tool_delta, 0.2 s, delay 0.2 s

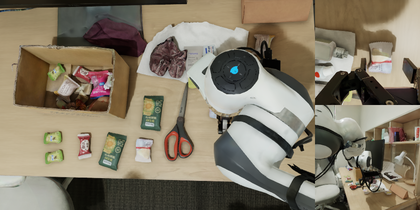R 41 822 131, 0 100 0, -6 0 -100, 61. Camera 868, -15 97 17, 99 15 0

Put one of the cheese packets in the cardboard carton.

R496496525501499499501
